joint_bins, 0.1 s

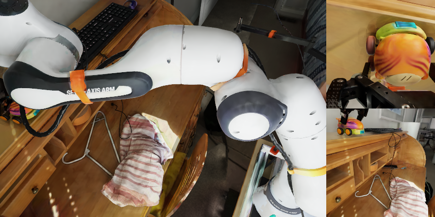R joints 6 35 18 -59 -14 120 8, 801 242 463, 44 11 -89, -25 97 0, 89. Camera 236 414 963, 29 -54 -79, -88 -47 0

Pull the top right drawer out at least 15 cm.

127 121 129 124 130 126 128 254
